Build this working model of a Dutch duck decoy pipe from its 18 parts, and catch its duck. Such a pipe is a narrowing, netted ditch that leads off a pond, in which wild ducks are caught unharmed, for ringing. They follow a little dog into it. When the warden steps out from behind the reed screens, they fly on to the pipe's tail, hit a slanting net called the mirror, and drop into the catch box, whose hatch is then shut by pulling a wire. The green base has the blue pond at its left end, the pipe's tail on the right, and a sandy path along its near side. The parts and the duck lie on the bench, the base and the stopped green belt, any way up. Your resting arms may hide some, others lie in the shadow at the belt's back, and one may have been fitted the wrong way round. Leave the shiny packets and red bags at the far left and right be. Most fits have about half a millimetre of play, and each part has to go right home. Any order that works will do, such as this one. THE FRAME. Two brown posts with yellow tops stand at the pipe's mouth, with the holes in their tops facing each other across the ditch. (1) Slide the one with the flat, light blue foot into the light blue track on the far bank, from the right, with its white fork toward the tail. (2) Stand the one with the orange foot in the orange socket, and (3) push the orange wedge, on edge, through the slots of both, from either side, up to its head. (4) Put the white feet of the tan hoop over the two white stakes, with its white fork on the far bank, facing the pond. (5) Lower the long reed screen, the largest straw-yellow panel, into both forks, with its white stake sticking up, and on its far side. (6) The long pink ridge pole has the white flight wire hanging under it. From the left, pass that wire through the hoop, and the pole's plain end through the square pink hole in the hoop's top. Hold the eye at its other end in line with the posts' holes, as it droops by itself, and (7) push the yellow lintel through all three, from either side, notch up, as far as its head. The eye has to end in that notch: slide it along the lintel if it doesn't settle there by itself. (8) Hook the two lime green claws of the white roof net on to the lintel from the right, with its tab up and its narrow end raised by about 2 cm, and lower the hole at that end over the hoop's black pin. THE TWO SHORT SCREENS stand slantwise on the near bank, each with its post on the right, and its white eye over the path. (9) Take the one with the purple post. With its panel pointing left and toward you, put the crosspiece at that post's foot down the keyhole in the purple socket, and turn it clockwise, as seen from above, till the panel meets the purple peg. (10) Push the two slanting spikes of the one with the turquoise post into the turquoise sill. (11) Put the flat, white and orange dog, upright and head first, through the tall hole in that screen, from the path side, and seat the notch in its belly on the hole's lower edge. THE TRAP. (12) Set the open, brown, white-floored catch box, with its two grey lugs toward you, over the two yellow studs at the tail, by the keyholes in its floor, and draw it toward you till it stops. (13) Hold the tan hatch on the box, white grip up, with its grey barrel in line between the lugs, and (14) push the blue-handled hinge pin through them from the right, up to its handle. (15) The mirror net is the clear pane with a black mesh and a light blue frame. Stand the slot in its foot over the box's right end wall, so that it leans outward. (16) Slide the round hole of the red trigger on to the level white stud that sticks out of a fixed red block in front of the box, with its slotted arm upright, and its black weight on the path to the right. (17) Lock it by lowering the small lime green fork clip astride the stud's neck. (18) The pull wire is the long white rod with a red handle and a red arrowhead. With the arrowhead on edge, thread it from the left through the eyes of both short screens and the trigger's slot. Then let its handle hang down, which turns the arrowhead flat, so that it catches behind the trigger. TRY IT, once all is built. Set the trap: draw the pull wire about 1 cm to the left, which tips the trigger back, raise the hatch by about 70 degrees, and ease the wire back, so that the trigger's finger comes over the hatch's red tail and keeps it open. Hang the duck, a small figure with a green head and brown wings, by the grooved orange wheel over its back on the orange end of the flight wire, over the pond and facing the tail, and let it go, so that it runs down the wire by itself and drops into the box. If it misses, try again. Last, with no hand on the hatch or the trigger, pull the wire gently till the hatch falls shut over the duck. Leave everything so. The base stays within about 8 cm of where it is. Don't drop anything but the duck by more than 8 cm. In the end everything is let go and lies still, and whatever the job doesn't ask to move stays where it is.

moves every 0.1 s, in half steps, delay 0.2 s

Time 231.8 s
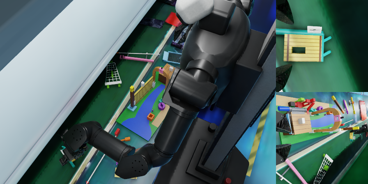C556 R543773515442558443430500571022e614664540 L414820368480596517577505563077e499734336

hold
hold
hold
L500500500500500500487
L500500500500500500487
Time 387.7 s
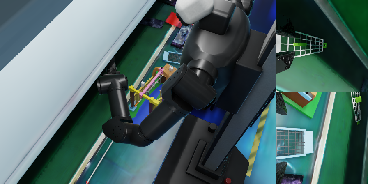C556 R552803523432572510518504598092e621679538 L455799480490570571599499515027e486733358

R510508505504500498500
R508508505504500500500
R508506505
R506504501
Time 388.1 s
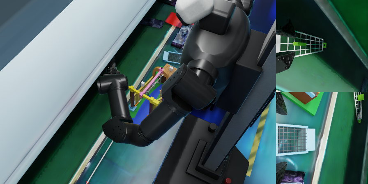C556 R554804524432572512519501598092e621680537 L455799480490570571599499514027e486733358

hold
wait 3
R480522504 L496520520
R463538507 L493536538500498502500
R451534510502500502500 L495542540
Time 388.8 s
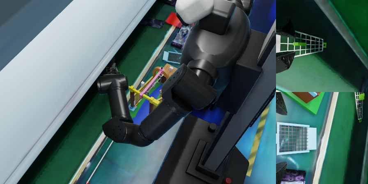C556 R554805524432572513518500598092e621682537 L455799481490570571599499515027e486733359

R461528511 L495536530
R469524509 L494530520
R477522508 L497524516
R481518506 L497520512
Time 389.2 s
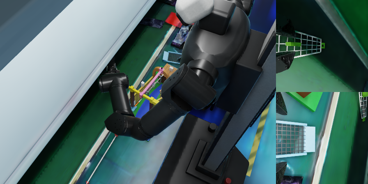C556 R548813525432572513518500598092e621689536 L454806488489570571599500515027e488735366

R486514505 L497516510
R488510505 L497514506
R490508505 L499512506
R492508503 L498512504
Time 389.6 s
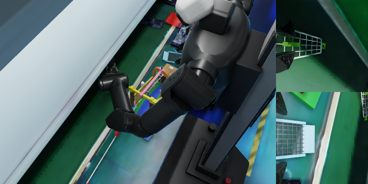C556 R545816526432572513518499598092e620693536 L453810490489570571599500515027e488735370

R492510503 L498512504
R492510503 L498512504
R492508503 L500510504
R494502503 L500506502
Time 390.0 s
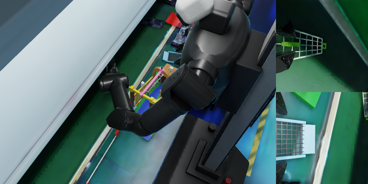C556 R544818526432572513518499598092e620695535 L453812491489570571599500515027e489736371

R496500504
R498498504500500502492 L498500500500500500482
R498498504500500502492 L498500500500500500482
R498500500500500500493 L498500500500500500486
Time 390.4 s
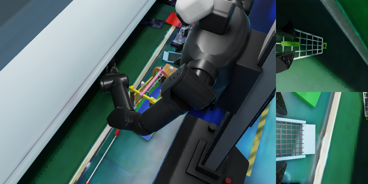C556 R543819526432572513518499598092e620696535 L453813492489570571599500515025e489736372

L500500500500500500495
hold
hold
hold
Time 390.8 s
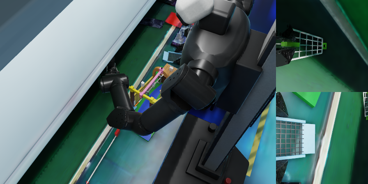C556 R543819526432572513518500598085e620696535 L453813492489570571599500515010e489736372

hold
R500500502500500500488 L500500500500500500490
R500500502500500500488 L500500500500500500490
R500500500500500500490 L500500500500500500492
R500500500500500500490 L500500500500500500492
R500500500500500500490 L500500500500500500492
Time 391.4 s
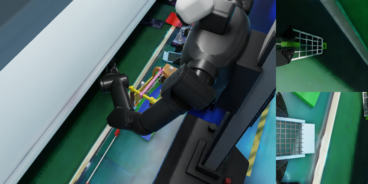C556 R543819526431572513518500598084e620695535 L453813492489570571599500515009e489736372

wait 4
R498472498504496502490 L500478502
R497444494508492505490 L502456504
R497446488515486507490 L508438521506498505492
R500464482519480508490 L517436534511496507492
R502478482515484507490 L525452532510496503492
R499478488517484508490 L536454521508500505492
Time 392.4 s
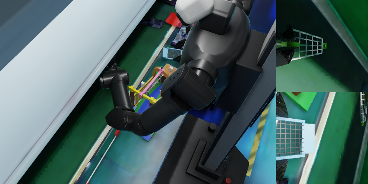C556 R542810526427567514511492599084e620691536 L454804494487568572599502517009e488735371

R499478486521482508490 L543446514507502511492
R501482490517484508490 L541454510507504511492
R501484490515484507490 L547460496505508512492
R499482494519482510490 L552462482503510516492
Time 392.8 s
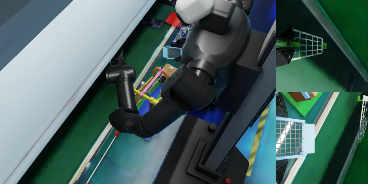C556 R540805523421561513500479598084e620690536 L461794498483563576598506517009e490737369

R499484494517484508490 L550466484503508514492e515508469
R499486494517486508490 L550468478503510514492e513506465
R495482493521484510490 L553464471503514514492
R496486496519484510490 L547468472501514512492
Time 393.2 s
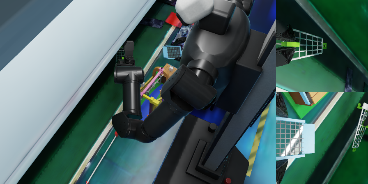C556 R540801521416554511490466594084e620690536 L470787496481560578598516512009e492738364

R494486497517484510490 L543468468499514510492
R492484499521484512490 L545462464501516512492
R492484499519486510490 L539466467501516510492
R492486497517484510490 L535462467500518502492
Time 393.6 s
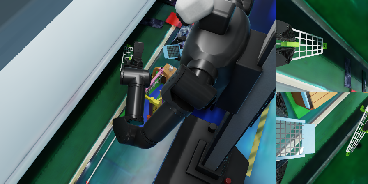C556 R539798520412546508483453586084e620690536 L480780490484557580597524502009e491736356

R490484499521482512490 L529452462500520500492
R492488501519486512490 L519452468500516500492e487478465
R492488499517486512490 L517450467501516494492e491478463
R492488499521484512490 L519444462501518486492
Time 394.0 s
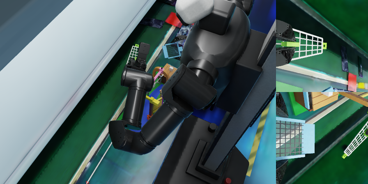C556 R537795520408539503477440577084e620691536 L487772483494557582596526489009e488731348

R492488503519486510490 L509450465503514488492
R492488501519486510490 L511454463503512488492
R492488501521484512490 L524456456503514484492
R492490499517486512490 L518460459503512488492
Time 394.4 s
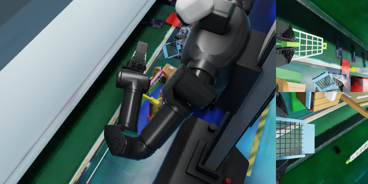C556 R536793519405532498475429565084e619692536 L493763476509557582596517478009e485726340

R494490501519486512490 L520468456503510490492
R494488501523484514490 L531470448503512488492
R494490501519486512490 L528478454501510488492
R492492501519486512490 L528488452501512490492
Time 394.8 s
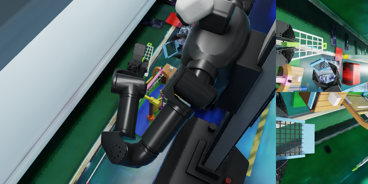C556 R534790519403524491475418552084e619694536 L499755467523553582595508469009e485719331

R492490501521484512490 L537494445503516490492
R494490501519488510490 L531502448501514492492
R494490501521486514490 L522520454498516496492e519482470
R494488497527480516490 L522534458500520498492e518492477
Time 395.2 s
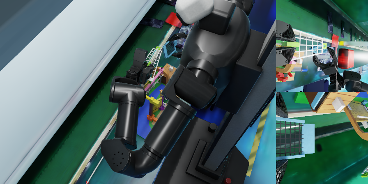C556 R533789519403518484477410537084e618695536 L506752457535549580591501459009e488712322

R494488501531478517490 L513544469498516500492
R494488501528480519490 L504544478496512500492
R494490499528480519490 L501534490498510500492
R494490497529480517490 L499528494500508502492
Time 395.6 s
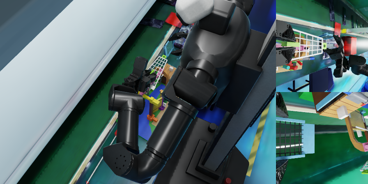C556 R532786519404512473484403516084e617696536 L510759450545549574586500448009e490710318

R496488500531480517490 L500516498
R496490498530480519490 L500506500
R498492496528480519490e503510494
R499492494529480517490
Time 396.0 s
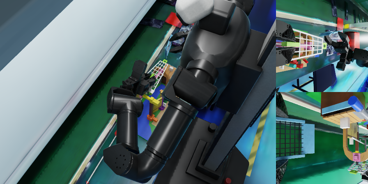C556 R532785518408507461495400493084e616698536 L510763449548550572583500444009e491711319

R502492496531480517490
R503492492531480517490
R503492492531480517490
R503492490529480517490
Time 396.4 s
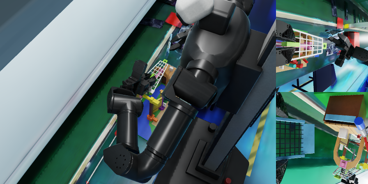C556 R532783517414506449510404472084e616699536 L510763449548550572583500444009e491712319

R505494492531480517490
R505494490531480517490
R507494489531482517490
R507494489531482517490
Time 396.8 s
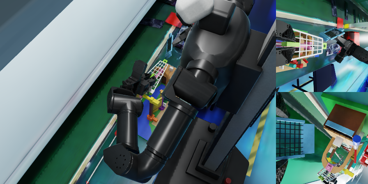C556 R532782515422509438526415455084e616698536 L510763449548550572583500444009e491712319

R507496485531480515490
R508498483531480515490
R508496483531480517490
R510496481531480517490
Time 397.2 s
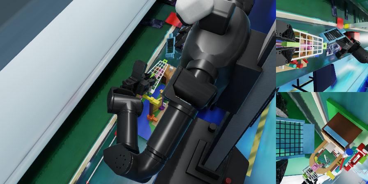C556 R534781512429515431542431442084e616697536 L510763449548550572583500444009e491712319

R510496481531482515490
R510496479531482515490
R512498475531480515490
R514500473531480515490
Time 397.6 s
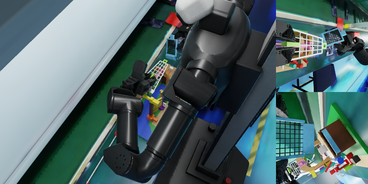C556 R535781508437524426558451435084e616694537 L510763449548550572583500444009e491712319

R514500473531480515490
R514500473531480515490
R512500473529482513490
R510498475525486510490
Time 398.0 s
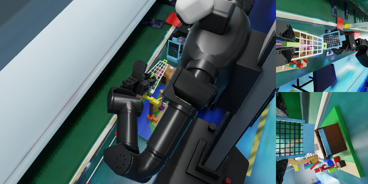C556 R538782503444535425571473435084e617690538 L510763449548550572583500444009e491712319

R508496479519488510490
R508498483513490507490
R505500486512492505490
R503498488512494505490
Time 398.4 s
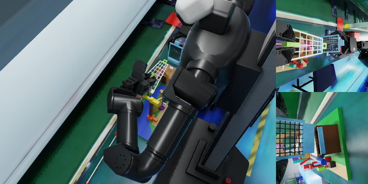C556 R540782499449544426578489439084e617685539 L510763449548550572583500444009e491712319

R503498488510494505490
R505500488510494505490
R505500488510494505490
R505498490506494503490
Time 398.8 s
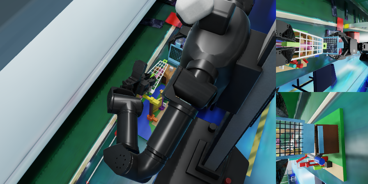C556 R541782497450548428581497442084e617682539 L510763449548550572583500444009e491712319

R503498494
hold
hold
hold
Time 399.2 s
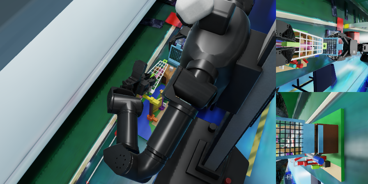C556 R541782496451550428583500444084e617681539 L510763449548550572583500444009e491712319

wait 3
R500504500
R500508500
R500512500
R500512500
R502512500
R502510500
R502506498
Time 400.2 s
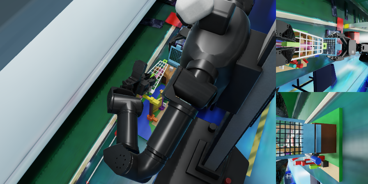C556 R541784496452550428583500444084e617683539 L510763449548550572583500444009e491712319

hold
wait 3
R502502498500502500490
R504502498
R504500498
